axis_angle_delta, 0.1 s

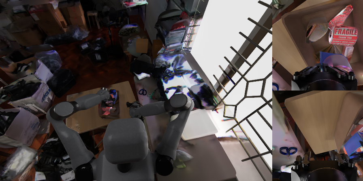R 566 -57 189, 75 10 -65, -1 99 14, 51. L 626 115 147, 41 -13 -90, 32 95 0, 5. Camera -124 -65 1223, 62 -4 -78, -9 -100 -2

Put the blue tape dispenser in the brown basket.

right position: 0.0 0.0 0.0; rotation: 0.49 0.81 -0.33 0.1; gripper: 5.0
left position: 0.4 -0.4 -3.2; rotation: 0.40 0.86 0.30 0.2; gripper: 0.0
